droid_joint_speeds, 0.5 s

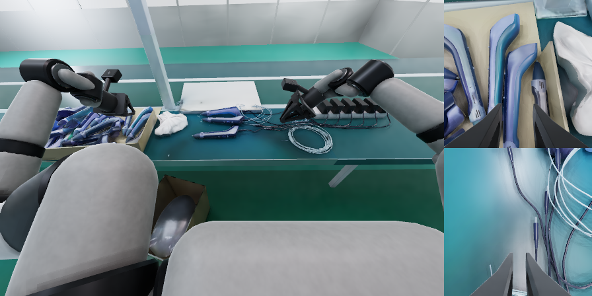R joints -28 58 -13 -122 14 41 -78, 520 -154 72, 7 60 -79, 99 -14 -1, 11. L joints -11 63 24 -114 71 78 0, 543 416 98, 63 -5 -77, -8 -100 0, 27. Torso joints 440. Base. Camera 65 59 402, 69 2 -72, 1 -100 -2

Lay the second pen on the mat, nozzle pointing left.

[-0.04, -0.18, -0.14, 0.14, -0.14, -0.02, 0.04, 0.88, -0.10, 0.05, -0.34, 0.16, -0.08, -0.27, -0.03, 0.70, 0.000, 0.000, 0.000, 0.000]
